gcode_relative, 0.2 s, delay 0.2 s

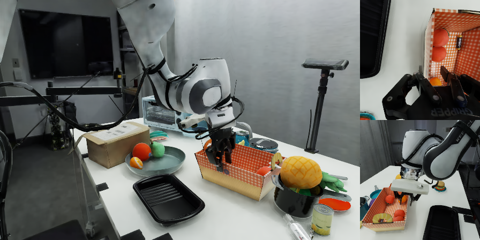R 613 72 89, 21 2 -98, 97 16 21, 49. Camera 91 -381 421, 59 77 -25, 79 -61 -2

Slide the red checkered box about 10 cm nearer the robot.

G91 G1 X0.2 Y0.1 Z-0.5 A0.0 B0.0 C0.0 S48.7
